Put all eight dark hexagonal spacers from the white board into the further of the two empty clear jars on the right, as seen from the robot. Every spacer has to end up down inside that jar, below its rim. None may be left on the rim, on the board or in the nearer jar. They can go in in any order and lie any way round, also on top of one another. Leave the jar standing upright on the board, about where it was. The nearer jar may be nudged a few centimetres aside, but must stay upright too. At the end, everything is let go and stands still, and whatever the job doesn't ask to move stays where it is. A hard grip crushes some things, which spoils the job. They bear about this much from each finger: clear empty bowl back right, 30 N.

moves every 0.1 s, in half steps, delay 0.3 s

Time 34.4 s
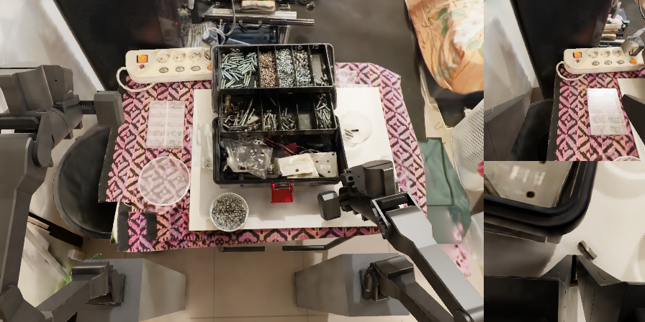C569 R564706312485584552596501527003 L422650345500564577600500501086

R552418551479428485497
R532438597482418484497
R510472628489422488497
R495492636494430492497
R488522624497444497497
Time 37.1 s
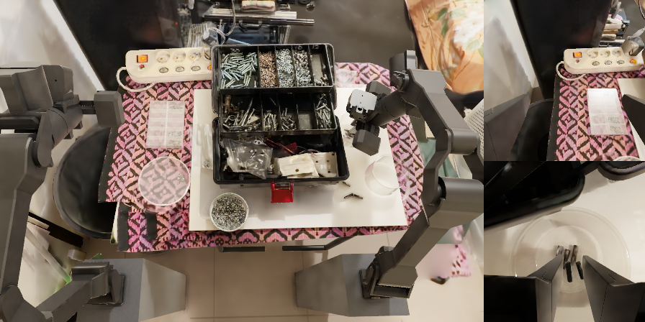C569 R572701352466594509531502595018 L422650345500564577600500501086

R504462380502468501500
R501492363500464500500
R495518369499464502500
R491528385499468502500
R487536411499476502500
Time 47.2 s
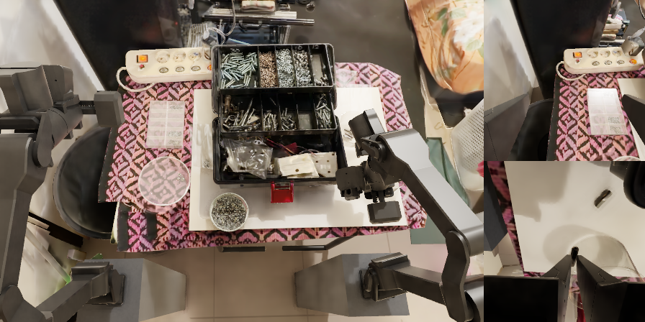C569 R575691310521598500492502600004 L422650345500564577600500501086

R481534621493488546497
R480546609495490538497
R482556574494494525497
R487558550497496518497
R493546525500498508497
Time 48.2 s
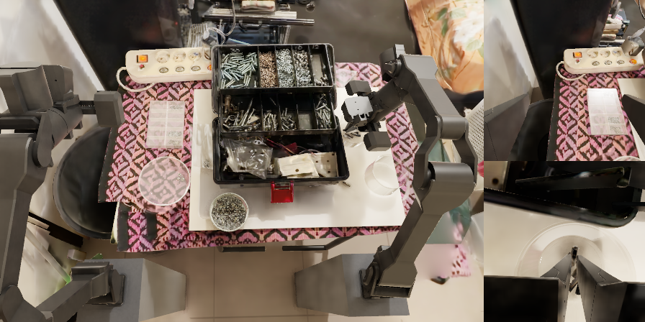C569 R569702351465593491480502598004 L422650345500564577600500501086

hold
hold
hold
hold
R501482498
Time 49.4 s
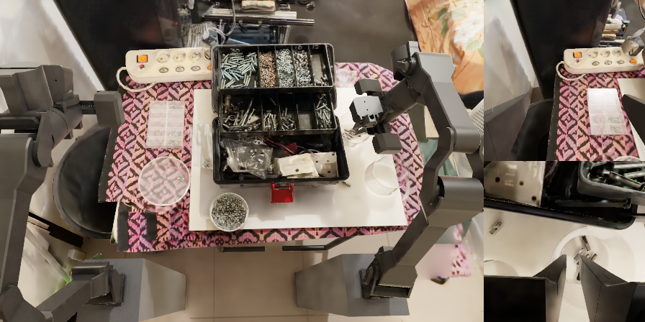C569 R571690343466594494485501599015 L422650345500564577600500501086

R488534428501516498500
R489536447500512500500
R490530472
R492522485
R495510496
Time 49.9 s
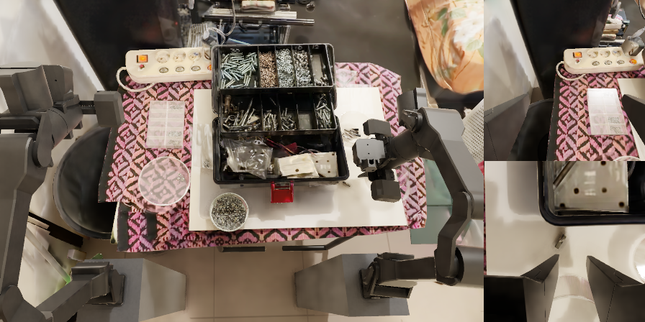C569 R570695319468595499501501600025 L422650345500564577600500501086

R499504498
hold
hold
hold
hold
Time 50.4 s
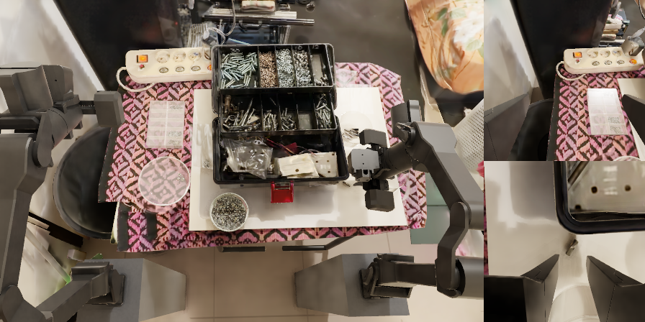C569 R569698316468595500503501600025 L422650345500564577600500501086

R496510501
R491520502
R489528503
R489532503
R491528502
R492524500
R494516500
R496512501
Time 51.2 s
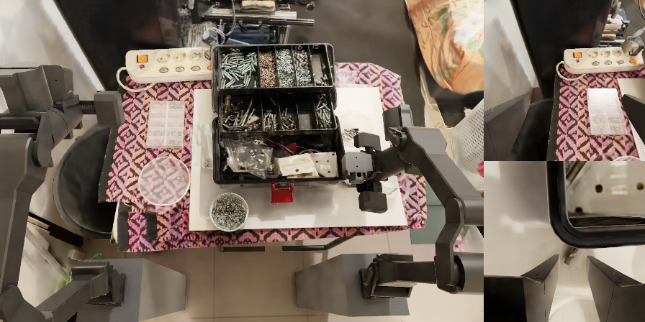C569 R567704316468595500503501600025 L422650345500564577600500501086

R498504501500500500475
R500502500500500500475
R500500500500500500491
hold
hold
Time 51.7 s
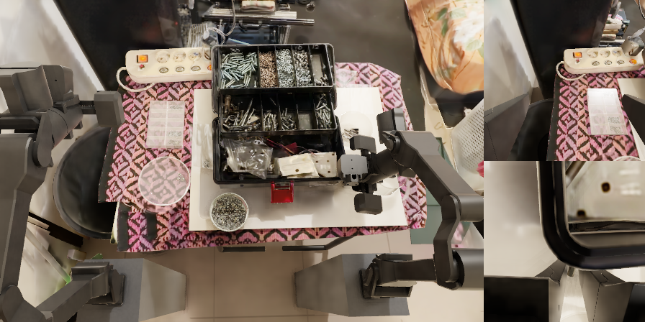C569 R566707316468595500503501600007 L422650345500564577600500501086

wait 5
R505482506
R510464509501498498497
R522438538500492492497
R533424566502486488497
R533430600502482486497
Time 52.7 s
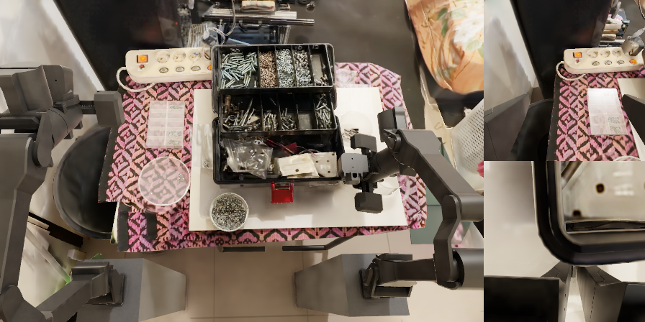C569 R566705317469595500503501600003 L422650345500564577600500501086

R530446615502478486497
R518480616502478488497
R510506605502480492497
R502532576501486496497
R498544548501490498497
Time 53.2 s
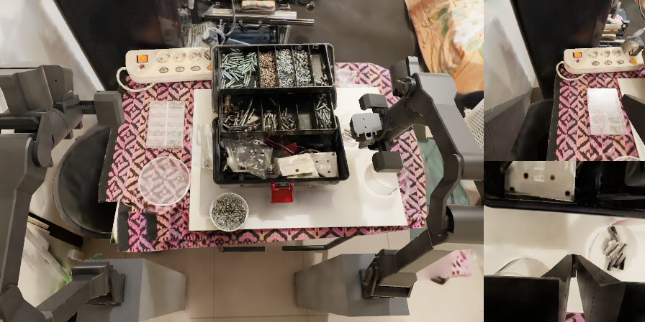C569 R573691338478598496489501599003 L422650345500564577600500501086

R499540523
R500528513
R499514504500498500514
R498508499500500500510
R500500500500500500509
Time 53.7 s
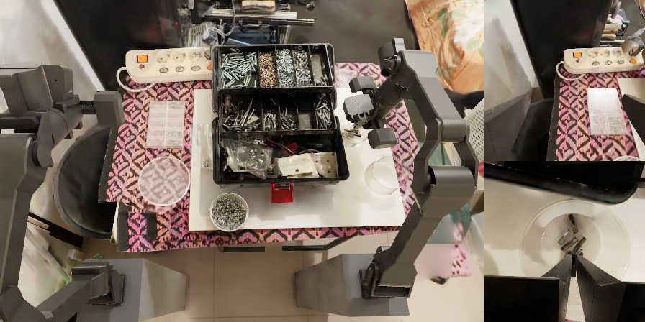C569 R574699352481598495480502598003 L422650345500564577600500501086

hold
R499496502
hold
hold
hold
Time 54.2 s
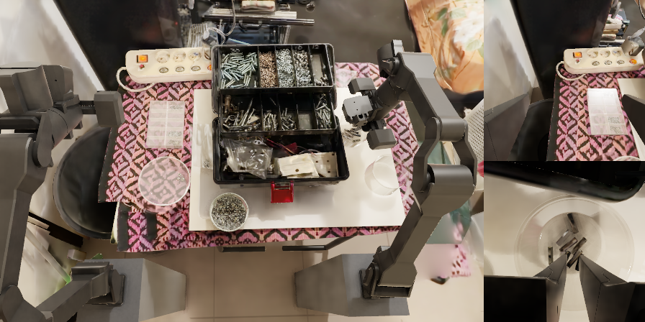C569 R574701352481598494480502598011 L422650345500564577600500501086

hold
hold
R500476500
R501452498
R501420498
R499400498
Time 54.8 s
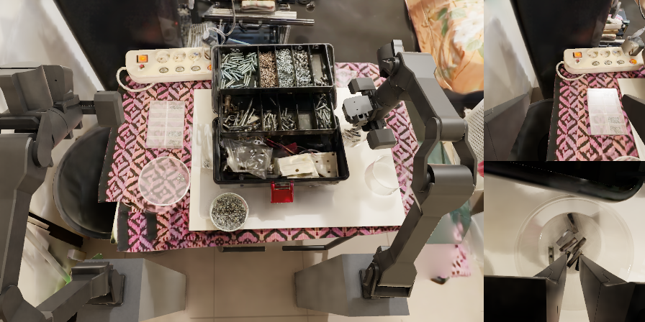C569 R574700352481598495480501598011 L422650345500564577600500501086

R499416498
R501444498
R500476500
R500492500
hold
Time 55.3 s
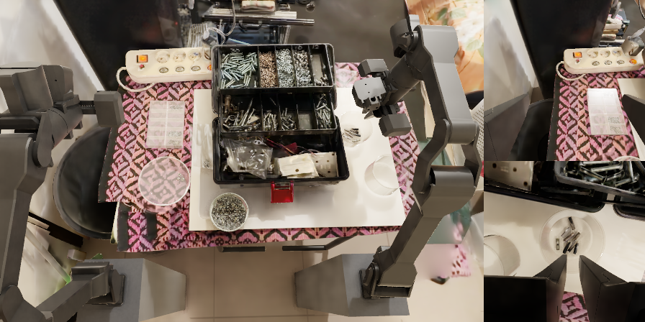C569 R574681352481598495480502598011 L422650345500564577600500501086

hold
hold
hold
hold
hold
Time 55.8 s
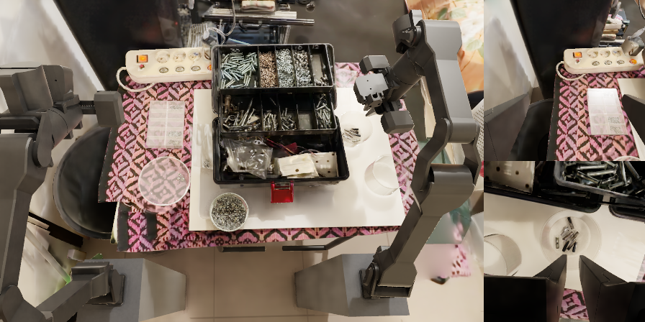C569 R574679352481598494480502598011 L422650345500564577600500501086

hold
hold
hold
hold
hold
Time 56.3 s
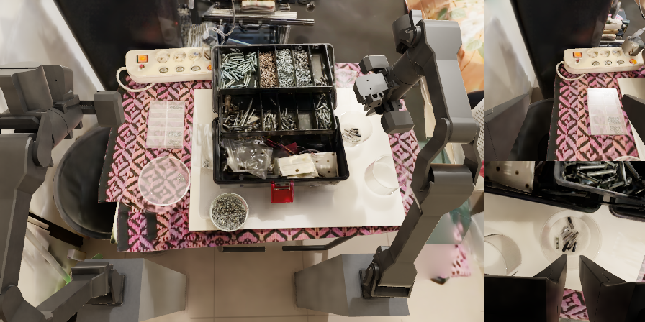C569 R574679352481598494480502598011 L422650345500564577600500501086

hold
hold
hold
hold
hold
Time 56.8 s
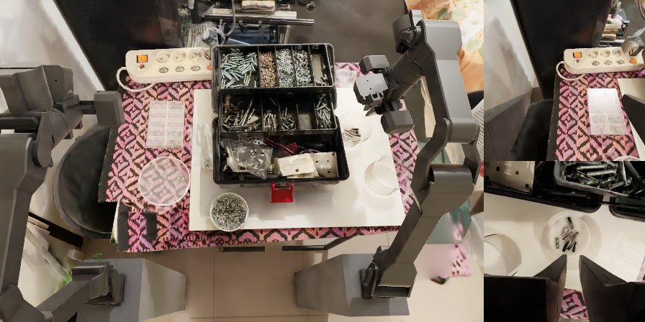C569 R574679352481598494480502598011 L422650345500564577600500501086

done
